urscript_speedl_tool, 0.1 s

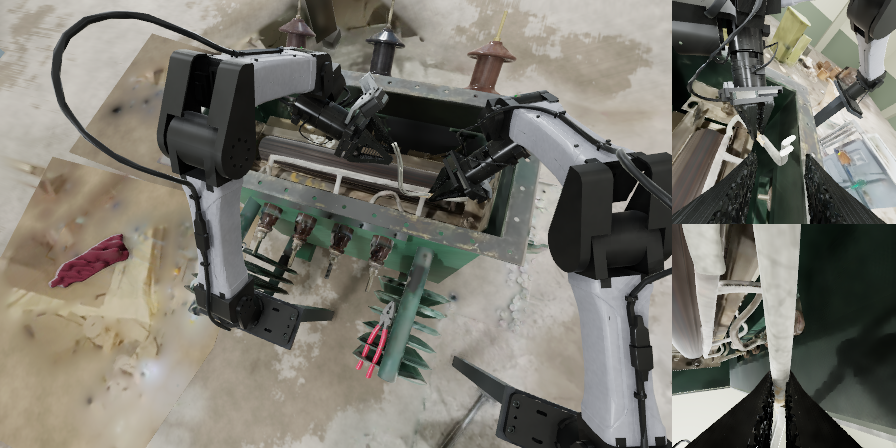R 107 653 253, -73 63 -27, 22 -16 -96, 10. L 13 532 300, 83 31 -47, -28 -49 -82, 40. Camera 1461, -16 94 29, 99 16 0

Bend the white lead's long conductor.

speedl(in_tool([-0.004, 0.001, -0.004, 0.00, 0.00, 0.00]), a=5) # right
rq_move(255) # right
speedl(in_tool([0.008, -0.003, -0.003, 0.01, 0.01, 0.03]), a=5) # left
rq_move(149) # left
